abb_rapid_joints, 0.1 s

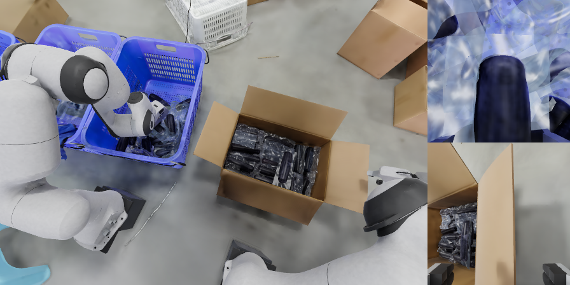R joints -23 41 -23 -98 47 105 -25, 495 -631 289, 10 60 -80, 4 -80 -59, 78. L joints 7 50 -4 -134 -20 183 -4, 433 345 74, -1 -3 -100, 96 -29 0, 43. Camera 154 -103 1036, 31 12 -94, 38 -93 0
T_ROB_R: MoveAbsJ [-22.6,41.2,-22.6,-98.2,46.9,104.9,-24.5], vmax, fine, tool0;
T_ROB_R: g_MoveTo 78.0;
T_ROB_L: MoveAbsJ [6.7,50.0,-3.8,-133.8,-19.7,183.1,-4.4], vmax, fine, tool0;
T_ROB_L: g_MoveTo 42.9;

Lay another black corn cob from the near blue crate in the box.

T_ROB_L: MoveAbsJ [5.5,43.0,-2.8,-137.8,-19.8,180.0,-5.0], vmax, fine, tool0;
T_ROB_L: g_MoveTo 35.8;
